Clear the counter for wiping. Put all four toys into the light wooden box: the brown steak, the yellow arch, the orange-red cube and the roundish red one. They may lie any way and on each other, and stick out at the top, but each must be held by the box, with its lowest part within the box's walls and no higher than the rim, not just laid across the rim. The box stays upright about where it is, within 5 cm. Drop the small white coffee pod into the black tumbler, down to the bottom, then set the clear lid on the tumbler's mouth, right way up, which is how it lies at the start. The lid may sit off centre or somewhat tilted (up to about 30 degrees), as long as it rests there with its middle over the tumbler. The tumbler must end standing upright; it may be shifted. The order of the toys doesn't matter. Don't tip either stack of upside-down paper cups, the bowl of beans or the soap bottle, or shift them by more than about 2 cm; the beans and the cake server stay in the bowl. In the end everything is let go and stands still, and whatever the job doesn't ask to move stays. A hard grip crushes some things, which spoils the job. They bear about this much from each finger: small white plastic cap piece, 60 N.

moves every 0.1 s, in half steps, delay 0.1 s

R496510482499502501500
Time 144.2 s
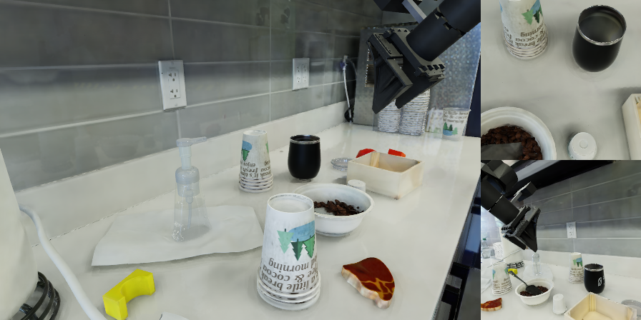C518 R565522389456567559579499561073

R491518462
R489540433496510501500
R489564416492516497500
R490586399490526496500
R490594394492534494500
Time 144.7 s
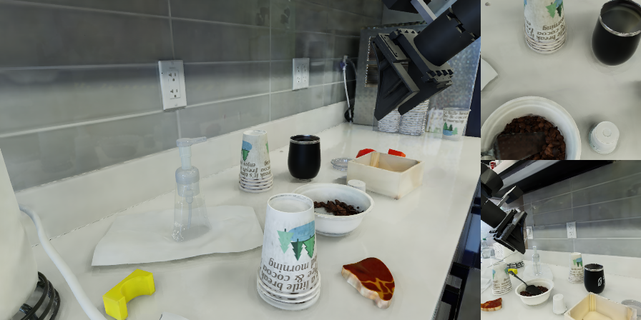C518 R562525377453565559579501561073

R492600387492540494500
R494602392493546493500
R497602392496550493500
R494598395500550497500
R483592395503552503500
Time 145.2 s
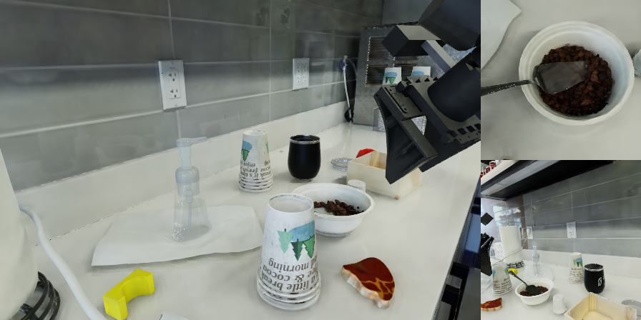C518 R557541349464571560585499552073

R477588395503552506500
R474580400504550510500
R468570403504546516500
R465554417502540520500
R466546427500536520500
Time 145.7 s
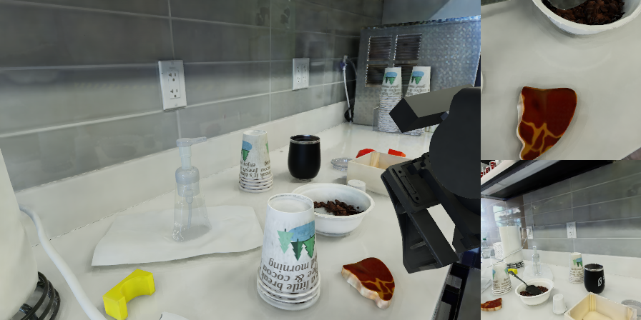C518 R554557326482572567594492533073

R477536447501528516500
R484530460500522511500
R495520480500516506500
R502514496500512503500
R506512500501508499500
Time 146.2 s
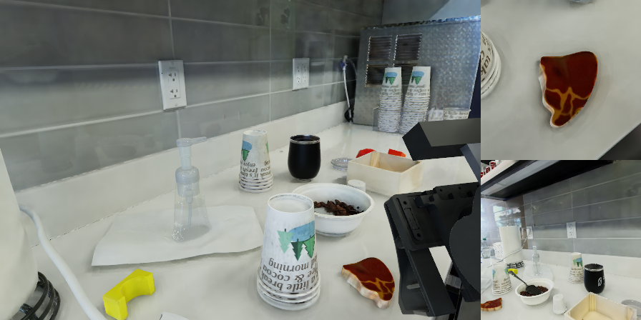C518 R550562317485571569598501520073

R506512500502504496500
R506512500502502496500
R506512500502502493500
R506514500502502493500
R506512500502502493500
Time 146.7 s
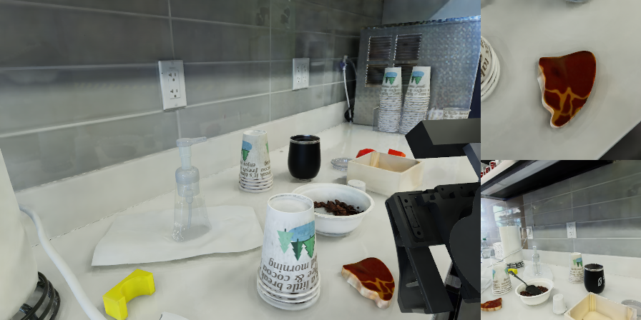C518 R550562317485571569598503518073

R504512499
R504508499
R503504500
hold
hold
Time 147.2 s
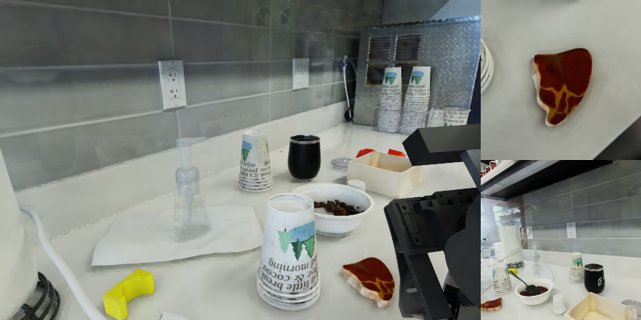C518 R551563317488571570598500517073

R501508521504500502500
R499516542507502502500
R498524574517500500500
R500524602526498498500
R502516606528494498500
R503506602528492498500
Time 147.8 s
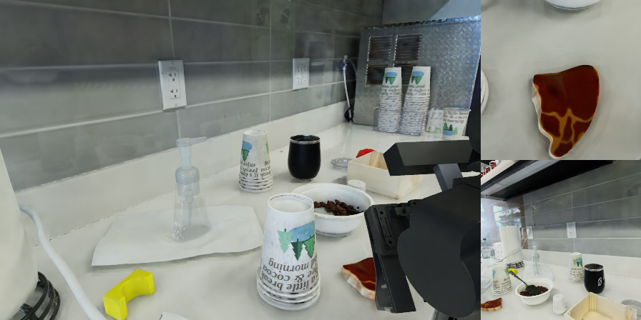C518 R548569326488567573599503514073

R508506584526490495500
R512510571523492492500
R519522551516492488500
R520528539513494488500
R521524527509494489500
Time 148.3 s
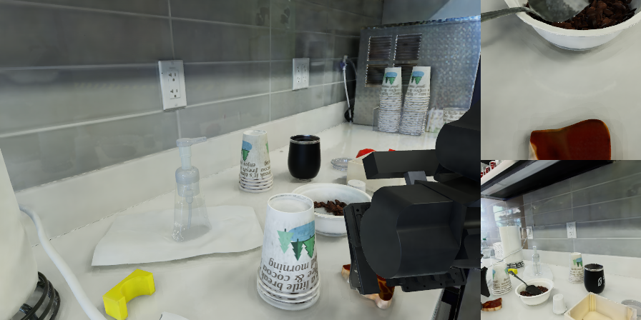C518 R546574339485560579599503516073

R519520523507496490500
R515510516507496493500
R511500509507496496500
R511500509507496496500
R511500509506498497500
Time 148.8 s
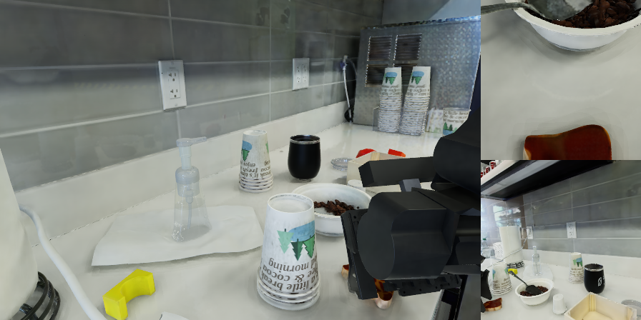C518 R546576341485559579598502518073

R511500509506498497500
R512500510504498496500
R512500510504498496500
R513500507506498497500
R511500506
R506496506
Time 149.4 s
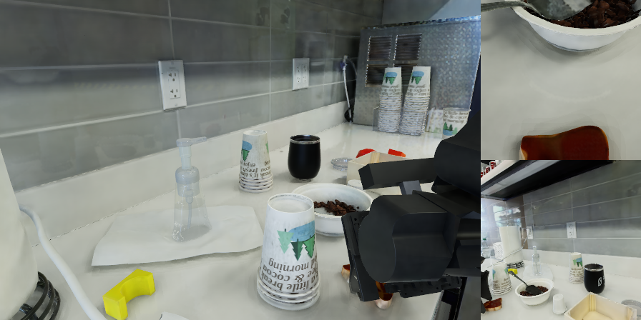C518 R547577341485558580598499519073

R501494504
R499494501
hold
hold
hold
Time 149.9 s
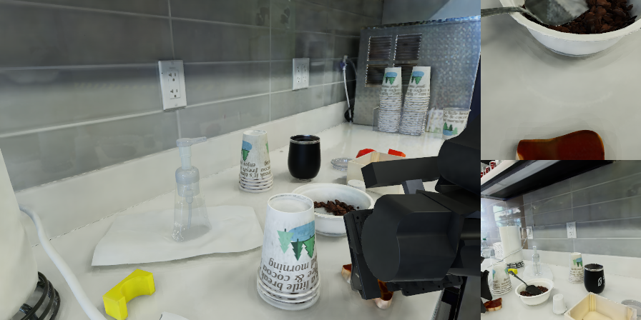C518 R547576342484557581598500519073

R501500499499500499460
R501500499499500499460
R501500499500500500472
R501500499499500499480
R500500500499500499480
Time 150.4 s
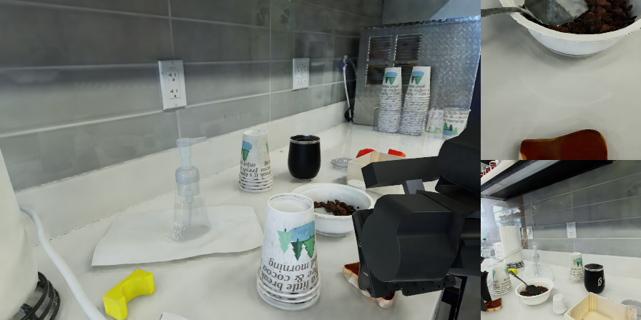C518 R547576342484557581598500519051

R500500500500500500480
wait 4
R496468498498500507490
R493434498497500511490
R493410504497502514490
R487400510498502516490
R516406532500500511490
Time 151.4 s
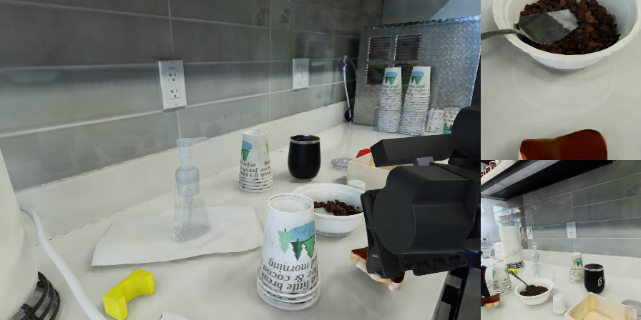C518 R549567342484557580598500519051

R545414551501498504490
R570418580500494500490
R585430596502488493490
R588456607502484484490
R581476605499476476490
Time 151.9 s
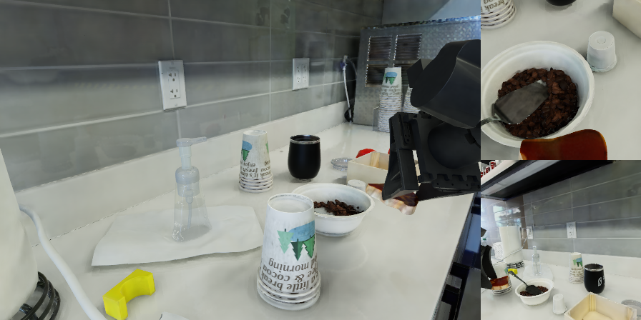C518 R560548358480554582598514515050

R562500606494472467490
R545516606487466466490
R534526611482464470490
R527528621479462475490
R519516631479462484490
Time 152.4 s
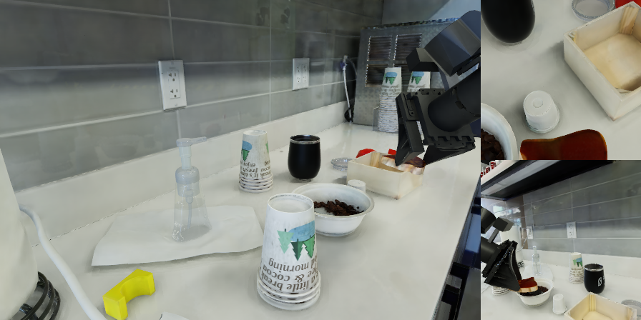C518 R577547384485560578599503516050

R513500642483462491490
R512494649486462497490
R515496652487466498490
R517500649489468500490
R522506642490472498490
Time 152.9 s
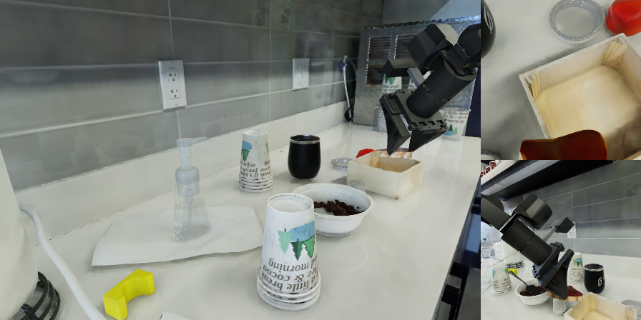C518 R586549415481572567596500527050

R519516625490476498490
R518524612493478498490
R509542577494482500490
R506560550494488500490
R492572527496490501490
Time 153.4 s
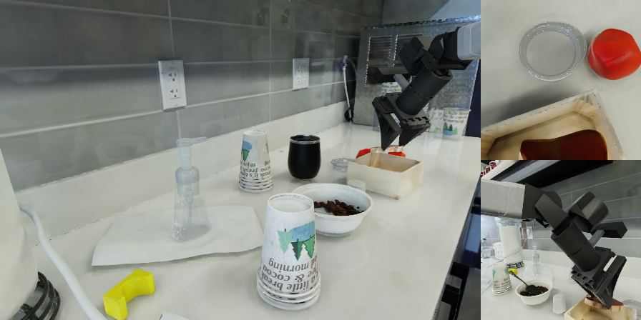C518 R592555435477577559593500536050

R485580517497492500490
R490590501493494501490
R494596494489496500490
R496584496489496500490
R497568497492498500490
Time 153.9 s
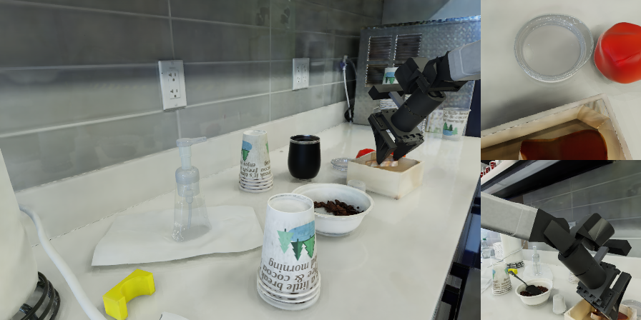C518 R591565438474576560592500539050

R496544501
R496526504497498500490
R496522504
R496522504
R497524503
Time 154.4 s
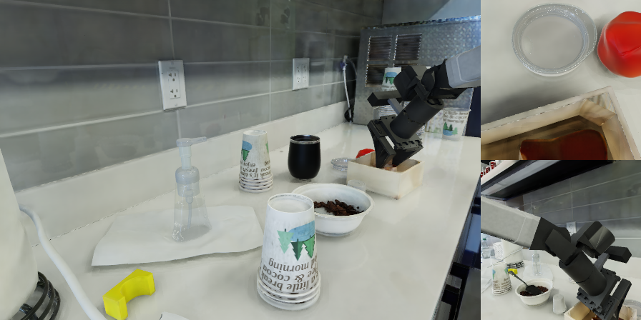C518 R591568438474576560592500539050

R497524503
R497524503
R497524503
R497524500
R499520499
R499512499
